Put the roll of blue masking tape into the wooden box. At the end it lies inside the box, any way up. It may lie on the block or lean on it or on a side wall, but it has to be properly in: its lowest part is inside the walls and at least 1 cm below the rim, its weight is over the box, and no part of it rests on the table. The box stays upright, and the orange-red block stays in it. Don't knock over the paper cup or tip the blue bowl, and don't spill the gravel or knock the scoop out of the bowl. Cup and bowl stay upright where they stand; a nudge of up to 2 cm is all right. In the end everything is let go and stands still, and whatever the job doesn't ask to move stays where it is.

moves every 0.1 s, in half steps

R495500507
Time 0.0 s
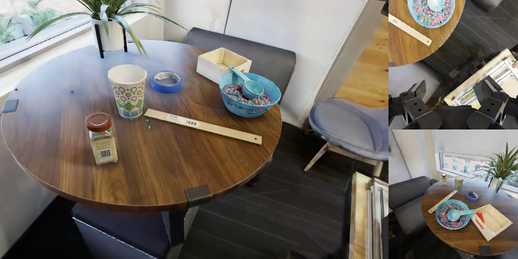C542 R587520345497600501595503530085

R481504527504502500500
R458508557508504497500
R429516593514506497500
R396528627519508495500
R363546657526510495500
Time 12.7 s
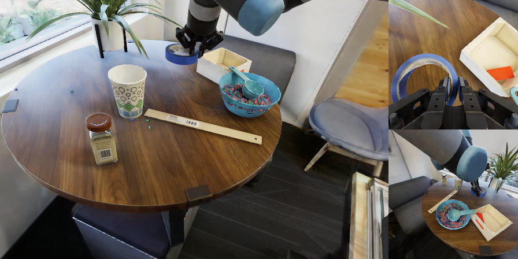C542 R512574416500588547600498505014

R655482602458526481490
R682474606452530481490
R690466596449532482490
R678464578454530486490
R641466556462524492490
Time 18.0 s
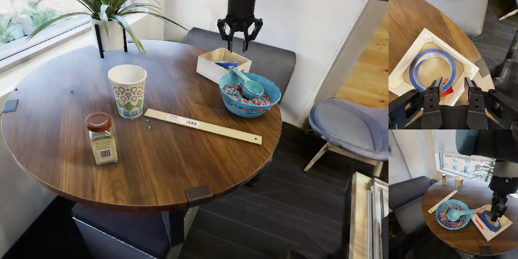C542 R545573431518597514598484486042

R492436499501500503540
R494440500501500503536
R494450500501500503521
R496462500501500503521
R496472500502500501514
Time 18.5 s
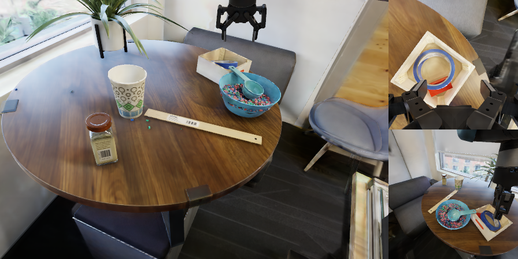C542 R544567431518597514598484486083

R496478500
R496482500
R497484501
R497486501
R499490502
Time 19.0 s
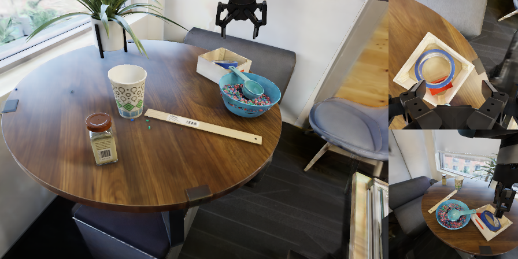C542 R544565431518597514598484486085

R499494502
hold
hold
hold
hold
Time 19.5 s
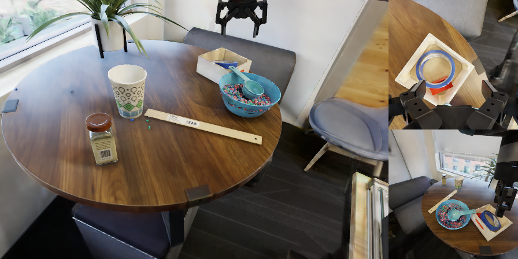C542 R544564431517597515598485486085

hold
hold
hold
hold
hold
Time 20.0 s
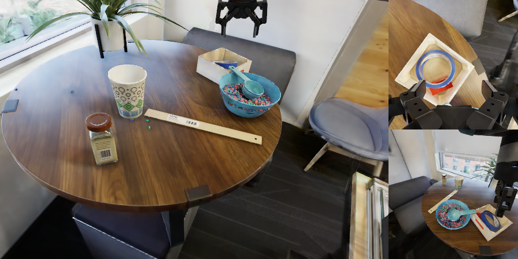C542 R544564431517597515598485486085

hold
hold
hold
hold
hold
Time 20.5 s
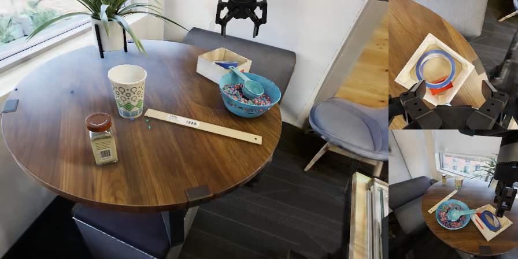C542 R544564431517597515598485486085

done
